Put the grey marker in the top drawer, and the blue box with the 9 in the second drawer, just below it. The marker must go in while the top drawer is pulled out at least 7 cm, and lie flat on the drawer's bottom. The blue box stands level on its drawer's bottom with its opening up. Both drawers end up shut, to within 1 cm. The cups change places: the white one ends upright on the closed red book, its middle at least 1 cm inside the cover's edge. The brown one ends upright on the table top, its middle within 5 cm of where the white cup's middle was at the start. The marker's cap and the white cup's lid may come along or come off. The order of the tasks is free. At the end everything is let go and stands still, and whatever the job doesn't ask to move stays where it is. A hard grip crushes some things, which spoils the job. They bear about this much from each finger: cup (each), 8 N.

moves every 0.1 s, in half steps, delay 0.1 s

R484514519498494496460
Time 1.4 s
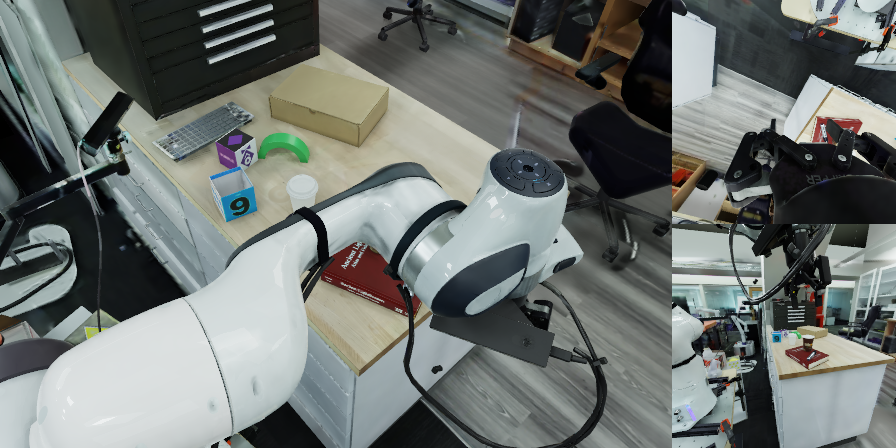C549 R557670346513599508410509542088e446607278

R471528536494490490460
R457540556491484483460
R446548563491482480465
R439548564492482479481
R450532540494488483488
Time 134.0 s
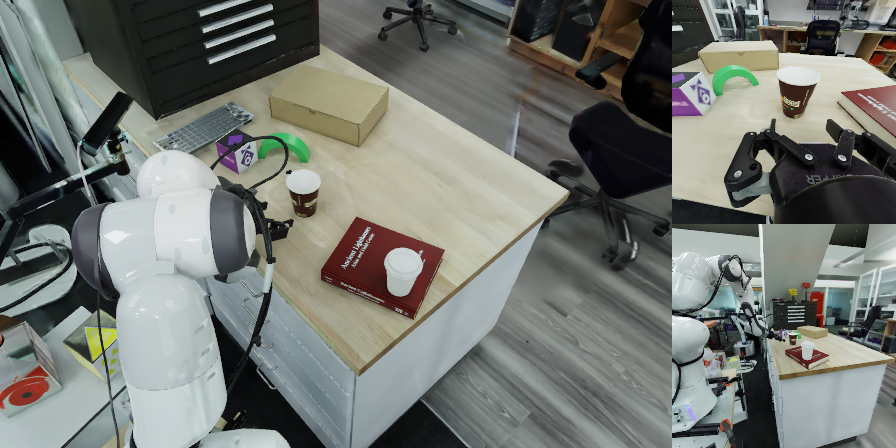C549 R466741470558542570577499436088e448624351

done
